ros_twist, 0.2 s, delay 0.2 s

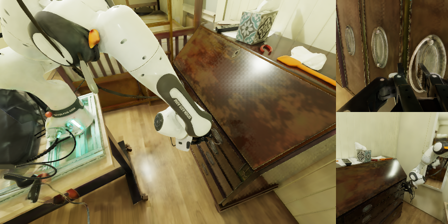R 576 -346 42, 70 -11 -70, 69 -11 71, 26. Camera 253 -628 667, 25 65 -72, 90 -44 -8

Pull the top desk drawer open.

twist: {linear: {x: 0.002, y: 0.000, z: -0.003}, angular: {x: 0.00, y: 0.00, z: 0.00}}
gripper: {position: 0.026}
